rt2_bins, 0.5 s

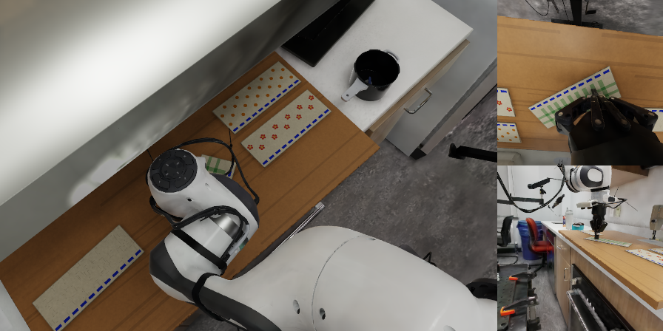R 547 86 61, 1 1 -100, -7 100 1, 0. Camera 325 141 907, 28 -26 -93, -68 -73 0

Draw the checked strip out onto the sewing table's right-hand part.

0 101 119 130 126 128 55 255
